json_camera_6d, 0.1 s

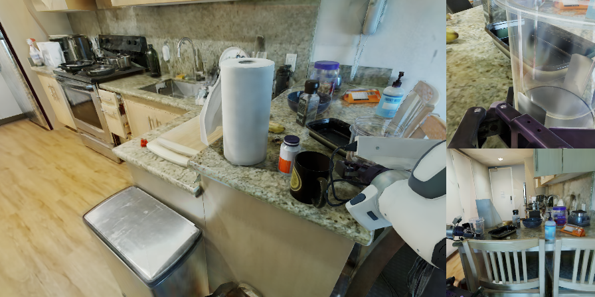R 363 38 569, 23 -25 94, 97 9 -21, 84. Camera 383, -2 -85 -53
{"arm": {"position": [0.363, 0.038, 0.569], "rotation": [0.028, -0.963, -0.268, 0.973, 0.087, -0.212], "gripper": 0.084}}

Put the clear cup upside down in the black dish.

{"arm": {"position": [0.363, 0.015, 0.552], "rotation": [0.038, -0.963, -0.265, 0.973, 0.097, -0.212], "gripper": 0.044}}
